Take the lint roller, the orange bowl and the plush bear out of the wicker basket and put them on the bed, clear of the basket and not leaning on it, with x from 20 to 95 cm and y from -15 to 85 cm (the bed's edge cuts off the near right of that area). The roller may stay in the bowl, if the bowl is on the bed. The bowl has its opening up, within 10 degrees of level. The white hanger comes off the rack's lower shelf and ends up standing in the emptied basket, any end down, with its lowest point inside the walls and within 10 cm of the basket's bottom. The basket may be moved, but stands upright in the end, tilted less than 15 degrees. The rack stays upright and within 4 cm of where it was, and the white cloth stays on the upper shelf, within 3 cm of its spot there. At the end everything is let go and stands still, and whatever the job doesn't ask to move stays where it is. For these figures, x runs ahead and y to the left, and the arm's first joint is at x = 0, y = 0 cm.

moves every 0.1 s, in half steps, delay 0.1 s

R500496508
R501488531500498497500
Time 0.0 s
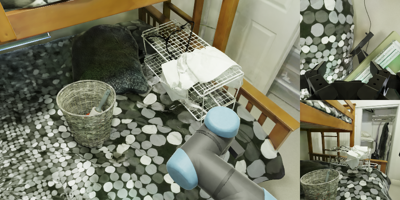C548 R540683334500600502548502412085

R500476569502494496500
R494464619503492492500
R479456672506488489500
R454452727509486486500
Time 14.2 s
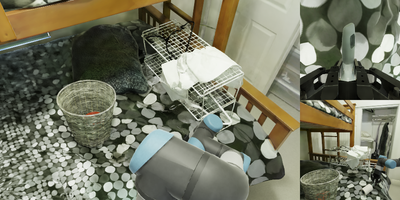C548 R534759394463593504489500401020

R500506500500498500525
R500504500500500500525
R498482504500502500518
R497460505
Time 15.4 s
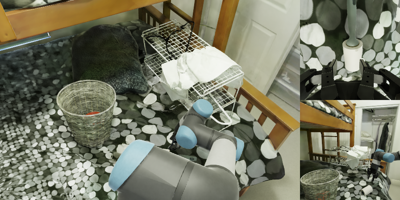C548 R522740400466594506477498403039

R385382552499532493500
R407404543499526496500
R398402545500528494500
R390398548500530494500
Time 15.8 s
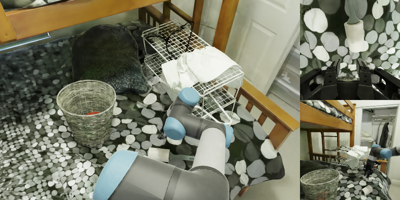C548 R510728405469595509465498406033

R375390553500532494500
R400410541500526494500
R393406545500528494500
R387402548500530494500
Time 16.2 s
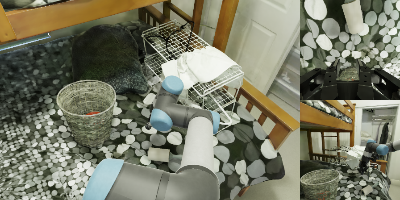C548 R497718411473595512454498411033

R374394554500532494500
R399412543500526497500
R391410544500528497500
R386408546500528497500
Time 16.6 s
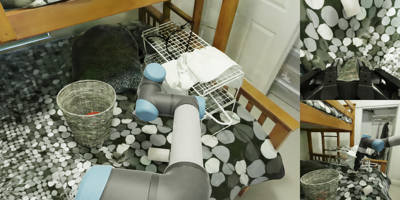C548 R484707416476596515444499417033

R371402551502532496500
R360394556500534494500
R389416543500526497500
R386414546500528497500
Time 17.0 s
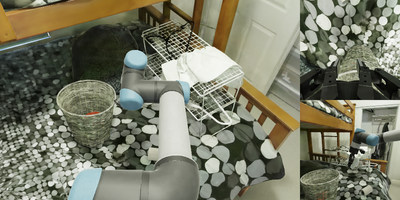C548 R470696422479596518434500425033

R381412547500528497500
R378410547502528496500
R377410549502528496500
R394422541502524496500
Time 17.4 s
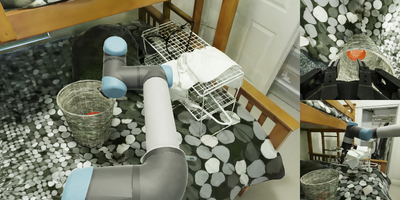C548 R456686428483597520426500433033

R412434533500520497500
R439454522501514499500
R463470512500508500500
R478482506
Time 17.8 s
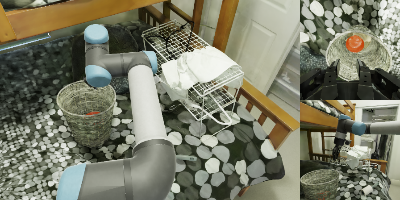C548 R445678433486597521420501440033

R489490502
R493494501
R496494501
R497496500
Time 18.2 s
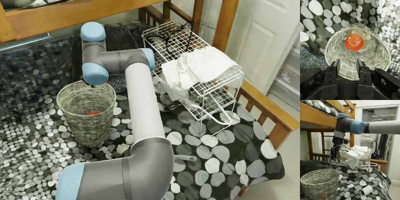C548 R443677433486597521419501441033

hold
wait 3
R493518507497502500500
R470564524492508500500
R438634542482516500500
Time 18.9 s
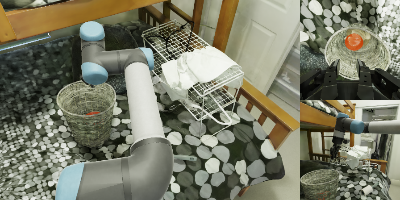C548 R442677433486597521419501441033

R402712558470526500500
R414688548473522500500
R394740547466528498500
R420682531476520497500
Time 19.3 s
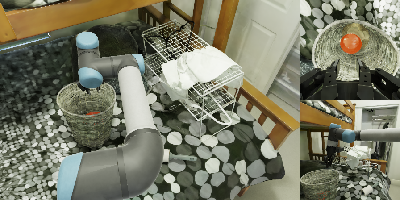C548 R434696439487598513415496448033

R404728524472524496500
R396756513469526493500
R416710505475522496500
R419712497475522493500
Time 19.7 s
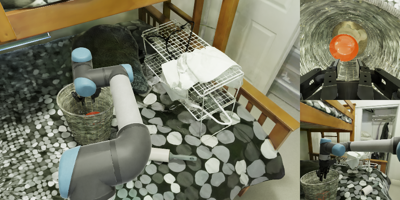C548 R422723443490599502410492458033

R437670492479518495500
R455622492486512496500
R472578493492508497500
R485542495496504498500
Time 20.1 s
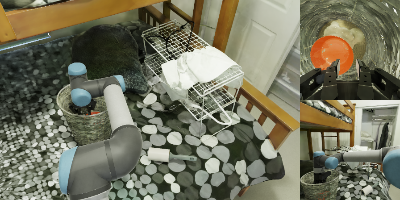C548 R414744442492600494407490465033

R493522498
R497510500
R499506501
hold
